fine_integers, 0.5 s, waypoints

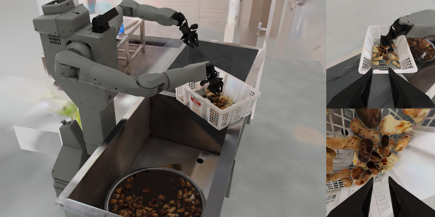R 725 293 84, 36 28 -89, 23 90 38, 36. L 511 447 313, 66 -43 -61, -55 -84 -1, 39. Camera 968 -1457 1149, -28 78 -56, 94 34 0
72488,29269,8405,4238,27434,4875,3589,51115,44735,31344,25068,-7546,12366,3912

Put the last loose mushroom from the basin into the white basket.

71523,24209,22468,4156,26768,6313,3660,51117,44730,31334,25070,-7533,12367,4008
